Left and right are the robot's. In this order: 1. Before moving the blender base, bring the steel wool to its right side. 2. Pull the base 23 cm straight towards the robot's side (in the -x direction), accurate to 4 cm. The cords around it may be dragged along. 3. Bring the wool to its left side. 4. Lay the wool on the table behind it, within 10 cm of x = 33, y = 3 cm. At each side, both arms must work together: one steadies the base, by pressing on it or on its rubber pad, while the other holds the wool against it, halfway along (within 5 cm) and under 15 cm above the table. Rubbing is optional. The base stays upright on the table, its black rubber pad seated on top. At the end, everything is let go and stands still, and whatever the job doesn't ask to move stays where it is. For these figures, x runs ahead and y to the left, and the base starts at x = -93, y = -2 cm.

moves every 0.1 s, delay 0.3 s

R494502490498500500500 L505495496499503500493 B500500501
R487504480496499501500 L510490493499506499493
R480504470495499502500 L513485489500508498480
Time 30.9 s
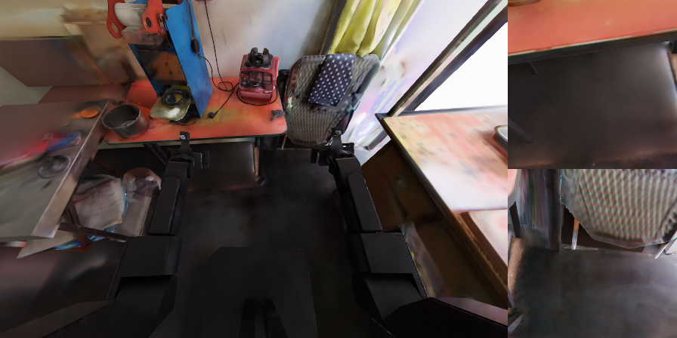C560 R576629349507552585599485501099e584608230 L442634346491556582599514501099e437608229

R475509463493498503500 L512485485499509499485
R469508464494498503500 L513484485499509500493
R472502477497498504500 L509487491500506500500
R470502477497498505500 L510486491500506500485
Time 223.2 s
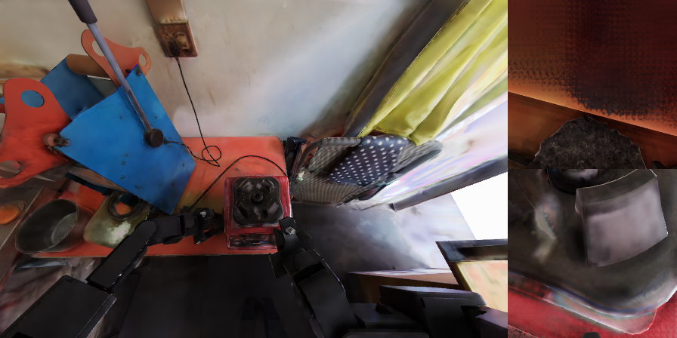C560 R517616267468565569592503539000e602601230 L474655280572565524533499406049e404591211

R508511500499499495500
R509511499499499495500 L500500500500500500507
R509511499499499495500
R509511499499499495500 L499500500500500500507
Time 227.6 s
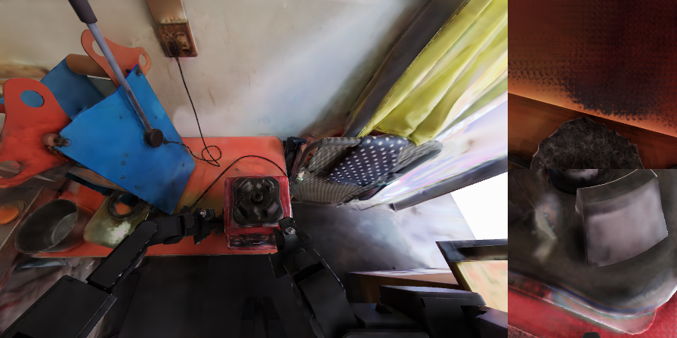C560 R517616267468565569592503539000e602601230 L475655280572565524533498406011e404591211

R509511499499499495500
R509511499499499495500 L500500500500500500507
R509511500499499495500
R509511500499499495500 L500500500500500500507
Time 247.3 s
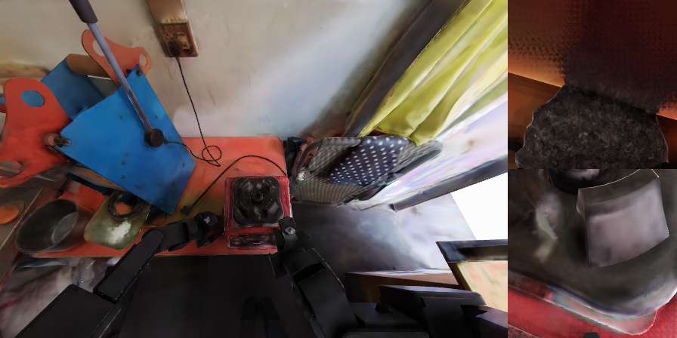C560 R517616267468566568592503539000e602601231 L474661279567567532538507408056e406593207

R509511499499499495500 L500500500500500500507
R509511500499499495500
R508511499499499495500
R509511499499499495500
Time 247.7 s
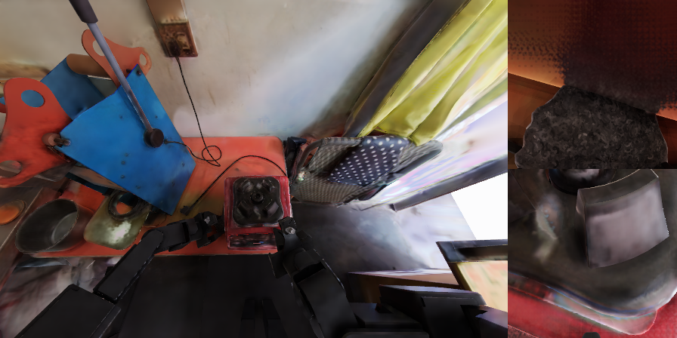C560 R517616267468566569592503539000e602601231 L474661279567567532538507408055e406593207

R509511500499499495500
R509511500499499495500
R504501498499500498500 L495499499
R499491497500500501500 L490497498
R499485497 L482495503499496500500
R498480496 L476493508499492500500
R502478495501500503500 L476495515499487501500
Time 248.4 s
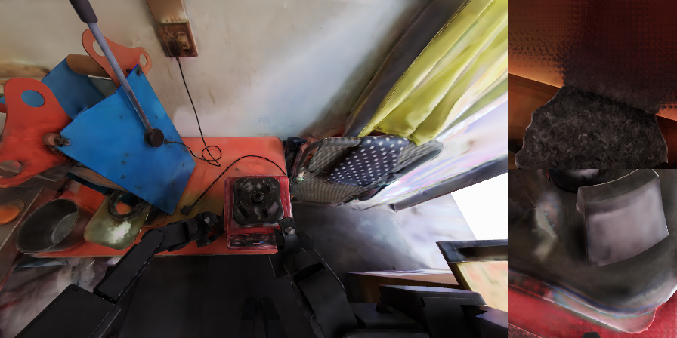C560 R518616267469566568592502539000e602601230 L474661279567567532538507408055e406592207

R506477496503501504500 L481497516498483500500
R514481495504502503500 L487497520498482499500
R522484494505502502500 L493498519498482498500
R531489493506502501500 L492498522498481498500
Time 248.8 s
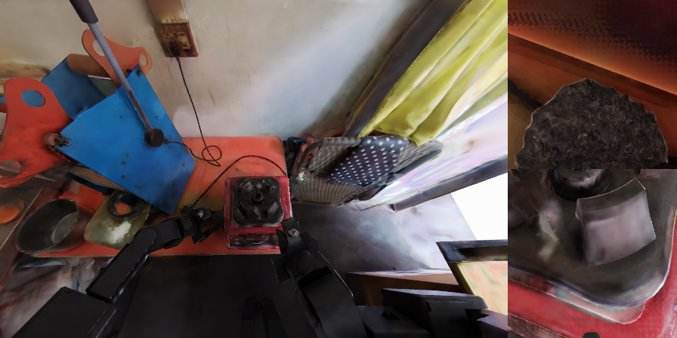C560 R519611265469565569592502539000e602601229 L468659285563567540550505413055e407592206

R533490492506502500500 L490499524498481498500
R531491490504501500500 L492499530498483499500
R529489491505501501500 L494499535499484499500
R521493493 L493497530501490500500
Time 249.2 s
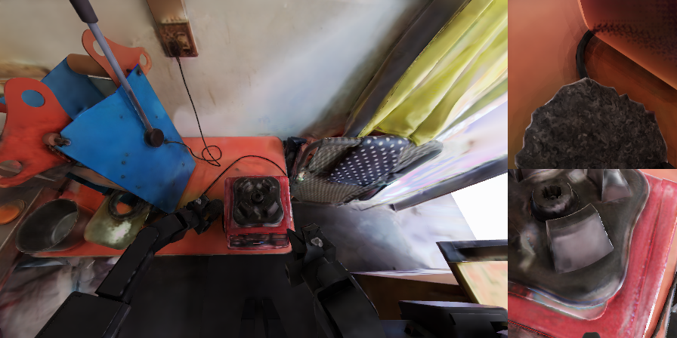C560 R526605264470557576594502535000e608598225 L466657294552567553571502429055e414597203

R519495492501500500500 L494499527500492500500
R522491493504502501500 L493503530499491501500
R521495492 L496501530500492500500
R520494492502500500500 L499499532500493499500
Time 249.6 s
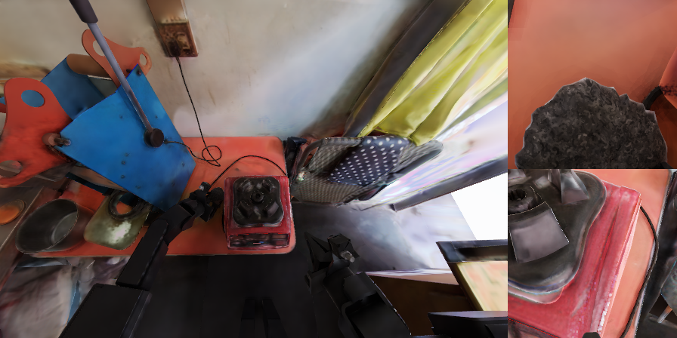C560 R535602263472550581595501532000e617592223 L466656306543567561582500443055e423602206

R523490494504501502500e522479491 L496503532499492501500
R521494494502500499500e522479488 L496503529500493501500
R515496496 L501501529500495500500
R505494501 L501504530499496501500
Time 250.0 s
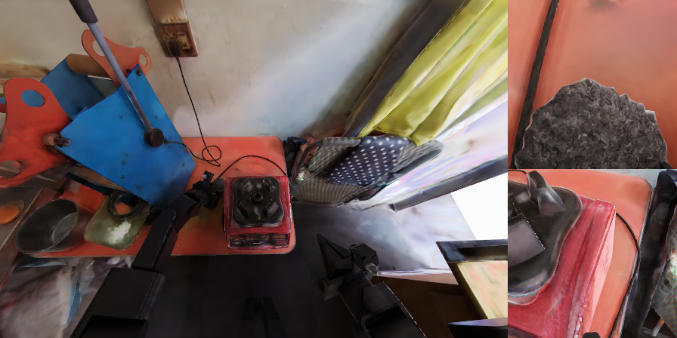C560 R541600261473544586595501530000e621588222 L467657317537567565587500451055e428605214

R504494502 L502503527499497501500
R504495502 L506502527
R504496501e506493490 L510505527499500501500
R504496501e506493489 L510504524
